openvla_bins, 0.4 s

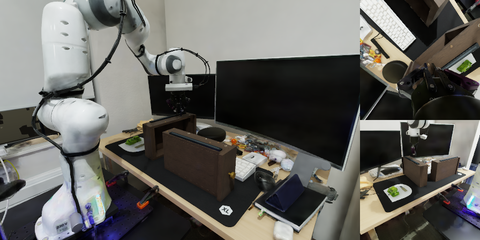R -6 -35 1028, 3 96 29, -100 2 3, 20. Camera 488, -3 -96 -29

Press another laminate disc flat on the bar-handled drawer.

128 128 128 128 128 128 57
